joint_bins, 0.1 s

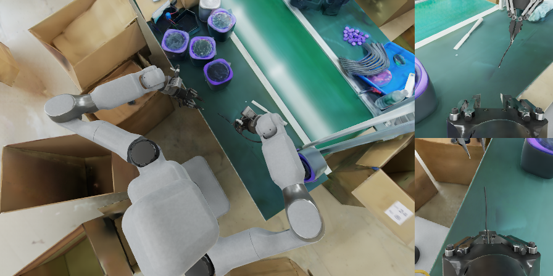R joints -131 -83 95 84 69 -27 -47, 401 199 99, -17 42 -89, 93 37 0, 2. L joints 152 -34 -111 -124 -54 23 46, 316 362 110, 53 -46 -71, -67 -74 -3, 36. Camera 134 -4 1133, 11 19 -97, 87 -50 0

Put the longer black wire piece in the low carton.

128 128 128 128 128 128 128 0 128 147 124 134 131 129 137 106
